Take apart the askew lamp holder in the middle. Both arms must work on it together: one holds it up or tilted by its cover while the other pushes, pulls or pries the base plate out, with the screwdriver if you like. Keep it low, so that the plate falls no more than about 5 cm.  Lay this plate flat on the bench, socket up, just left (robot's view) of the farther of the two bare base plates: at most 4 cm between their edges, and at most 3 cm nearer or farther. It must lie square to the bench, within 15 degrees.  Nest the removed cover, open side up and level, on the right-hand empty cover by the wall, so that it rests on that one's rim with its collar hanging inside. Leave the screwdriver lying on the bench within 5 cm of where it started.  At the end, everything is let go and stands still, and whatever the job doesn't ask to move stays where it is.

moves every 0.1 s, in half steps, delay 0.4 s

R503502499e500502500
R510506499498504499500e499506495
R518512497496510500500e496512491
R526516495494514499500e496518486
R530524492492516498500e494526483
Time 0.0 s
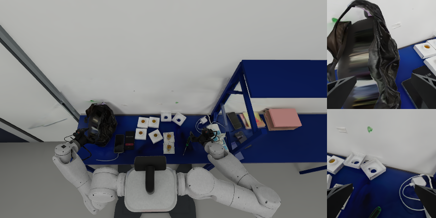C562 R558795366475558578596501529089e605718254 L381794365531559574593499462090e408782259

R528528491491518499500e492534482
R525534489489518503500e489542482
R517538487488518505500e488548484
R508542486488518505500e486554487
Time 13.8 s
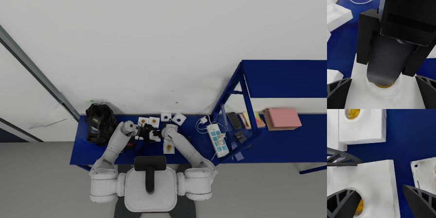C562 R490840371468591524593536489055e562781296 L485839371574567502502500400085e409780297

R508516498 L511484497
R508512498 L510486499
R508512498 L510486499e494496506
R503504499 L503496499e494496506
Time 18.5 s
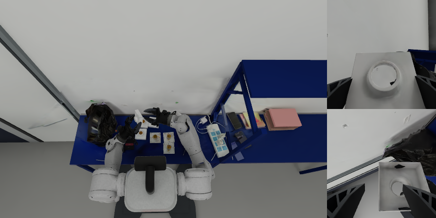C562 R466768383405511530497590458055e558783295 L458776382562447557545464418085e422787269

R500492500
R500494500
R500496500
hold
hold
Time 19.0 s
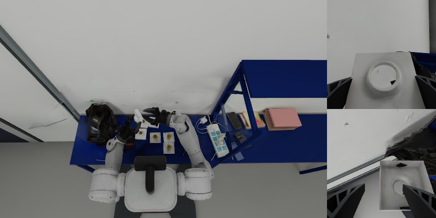C562 R466768383405511530497591458055e557783295 L458776382562447558545464418085e422787269

hold
R485500505500500500463
R473502510500500500463
R472502509500500500477
R484502504500500500494
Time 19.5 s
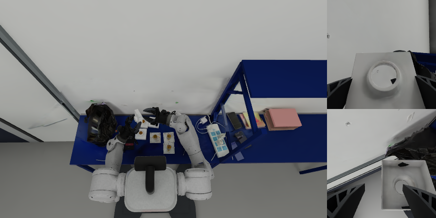C562 R466768383405511530497591458055e557783295 L458777382562447558545464418085e422787269

R486502504
R485504505
R485502505
R488502505
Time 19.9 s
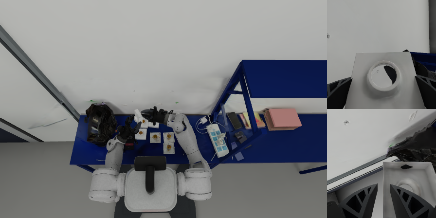C562 R461767385405510531496591458018e554783297 L458777382562447557545464418085e422787269

R488502505
R489504503
R489504503
R491502504
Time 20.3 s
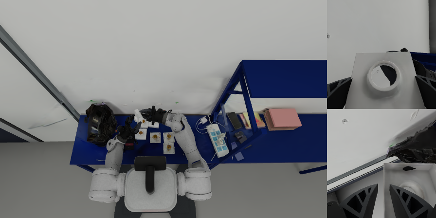C562 R459768386405510531496591458018e552783298 L458777382562447557545464418085e422787269

R495502501
hold
hold
hold
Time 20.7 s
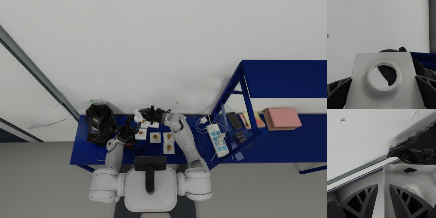C562 R457768387405510531496591458018e551783299 L458777382562447557545464418085e422787269

hold
hold
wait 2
R500500500500500500482
R500500500500500500482
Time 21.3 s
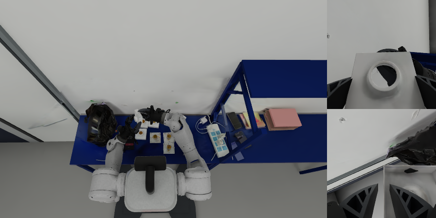C562 R457768387405510531496591458018e551783299 L458777382562447557545464418085e422787269

R500500500500500500495
hold
hold
hold
hold
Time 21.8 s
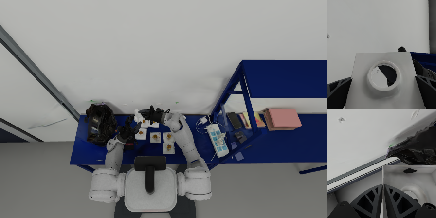C562 R457768387405510531496591458002e551783299 L458777382562447557545464418085e423787269

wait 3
L500500500500500500514
L500500500500500500505
L498498499
hold
L483486497
L466476494
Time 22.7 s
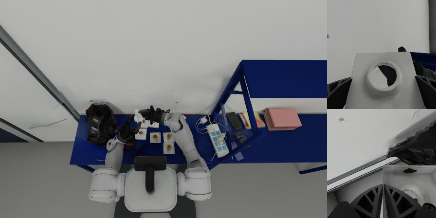C562 R457768387405510531496591458002e551783299 L458777382562447557545464418088e422787269

L451466492
L448462490
L467478493
L489496498
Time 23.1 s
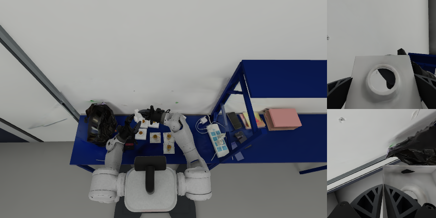C562 R457768387405510531496591458002e551783299 L456774381562446557544463418089e421787268

hold
hold
hold
R498510499501500494499e501500503
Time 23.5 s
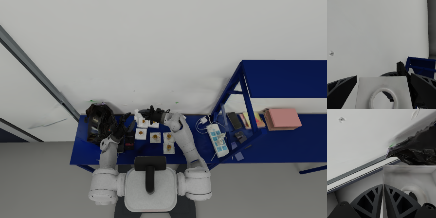C562 R457768387405510531496591458002e551783299 L449769380562446557544464418089e418786266

R498542499503498479499e501498505
R501580498505498459499e506494510
R512612503508498442499e510492515
R533630507510500432499e512490519
R561636519510502423499e513488521
R587628525512504416499e513486521
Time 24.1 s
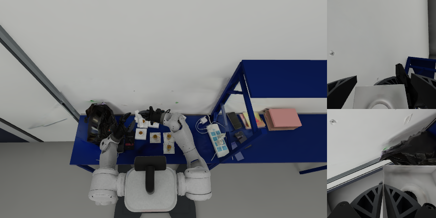C562 R457778387408525531511591460002e552782300 L449769380562447557544464418089e418786266

R609604536515508419499e513486521
R621578538517512424499e515486518
R621552538515514430499e513488517
R606528532514512441499e510488515
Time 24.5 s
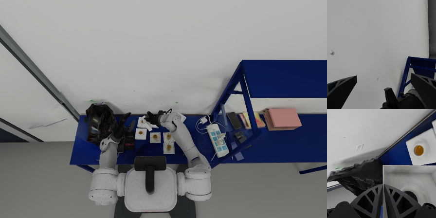C562 R470806391437568536559573466002e554780304 L449769380562447557544464418089e418786266

R582510527511508458499e507492511
R549502515507506476499e506494506
R520500505503502490499e503498502
hold
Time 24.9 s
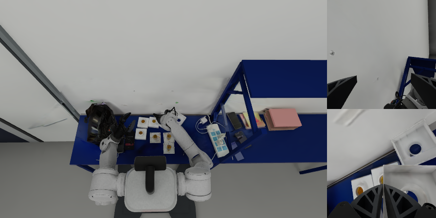C562 R495818399482585549586538465002e556778307 L449769380562447557544464418089e418786266

hold
hold
hold
R524512514505504487499
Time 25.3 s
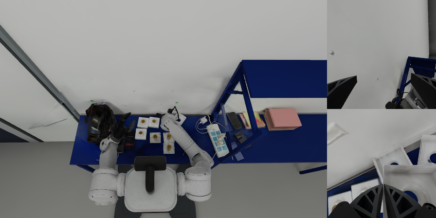C562 R501818401492585552588530464002e556777309 L449769380562447557544464418089e418786266

R548524528511510474499
R538522522507508481499
R535520523507506481499
R548522533511508474499
R534522522507506481499
R532522521506506482499
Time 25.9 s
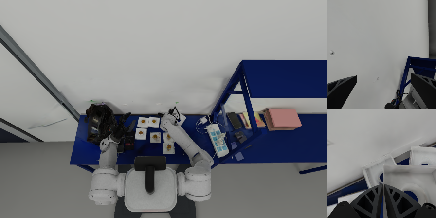C562 R508822404505582556590521461002e556777310 L449769380562447557544464418089e418786266

R536520526508508479499
R535522520507506481499
R518512513503502490499
R511516509501502494499
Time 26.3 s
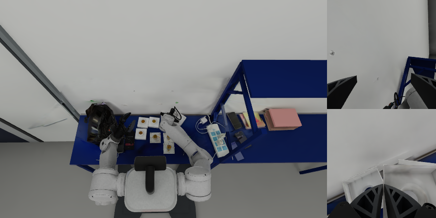C562 R517826410522576561590509457002e555776311 L449769380562447557544464418089e418786266

R508518509
R509522505501500498499
R509516505502502497499
R505512503
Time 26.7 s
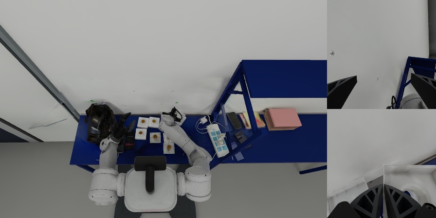C562 R522829413531572563589501454002e553775313 L449769380562447557544464418089e418786266

R501508503
R501506505
R502508504
R501510503
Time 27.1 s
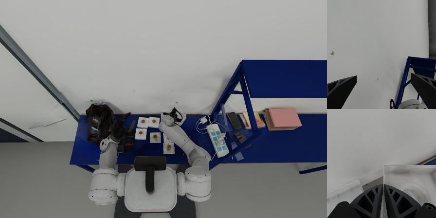C562 R524833414533571563589500454002e553775313 L449769380562447557544464418089e418786266

R501510503
R499508502
hold
hold
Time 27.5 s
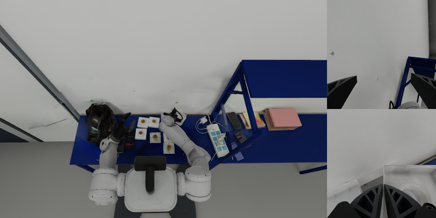C562 R525835414533571563589500454002e552775313 L449769380562447557544464418089e418786266

hold
hold
R500500500500500500540
R500500500500500500540
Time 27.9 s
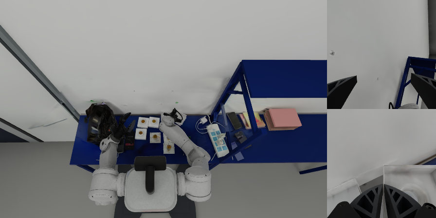C562 R525836415533571563589500454002e552775314 L449769380562447557544464418089e418786266

R500498500500500500540
R500496500500500500540
R491452483500500500540
R484412468500500500528
R472402453501498503512
R469414438
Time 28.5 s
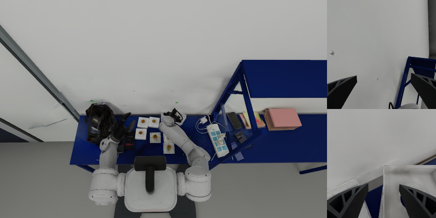C562 R524835415533570563589500454061e553775313 L449769380562447557544464418089e418786266

R478452462
R492486491e494508490
R504502498e493508492
R500502496
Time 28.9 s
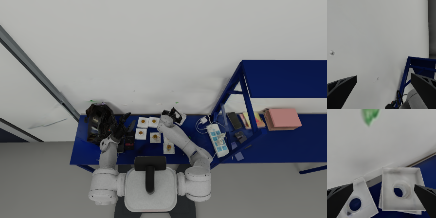C562 R520817405533571562589499454088e555776311 L449769380562447557544464418089e418786266

hold
hold
hold
hold
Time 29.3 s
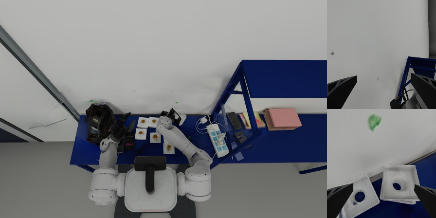C562 R519816404532571563589500454088e555777310 L449769380562447557544464418089e418786266

hold
hold
hold
hold
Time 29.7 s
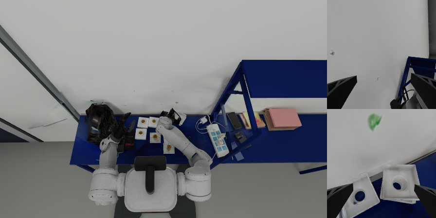C562 R519816404532571563589500454088e555777309 L449769380562447557544464418089e418786266

hold
hold
hold
hold
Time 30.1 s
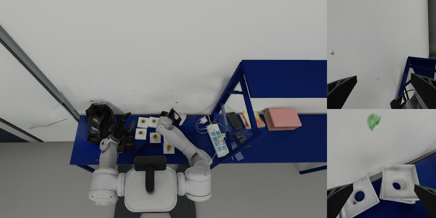C562 R519816403532571563589500454088e555777309 L449769380562447557544464418089e418786266

hold
hold
hold
hold
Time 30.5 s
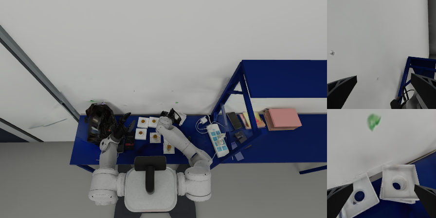C562 R519816403532571563589500454088e555777309 L449769380562447557544464418089e418786266

done
